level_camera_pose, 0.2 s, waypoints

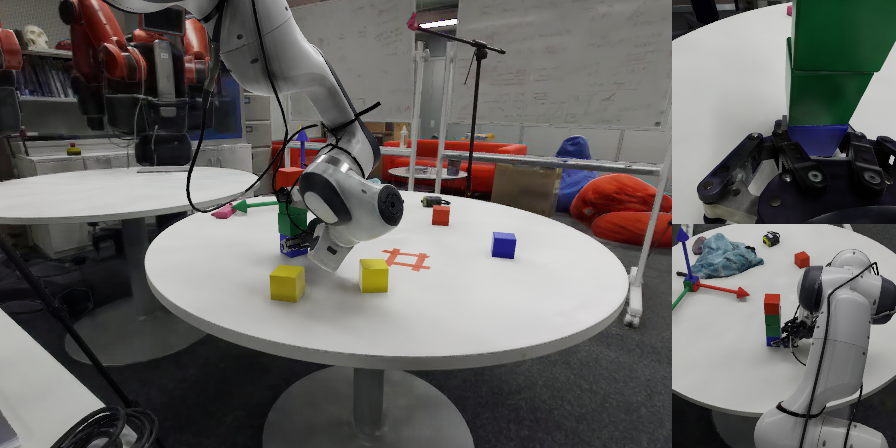R -96 302 843, -56 46 69, 78 0 63, 50. Camera 324, 0 28 96, 100 -1 0
R476575461444546569578500563050

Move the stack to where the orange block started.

R476571460444546569578500563010
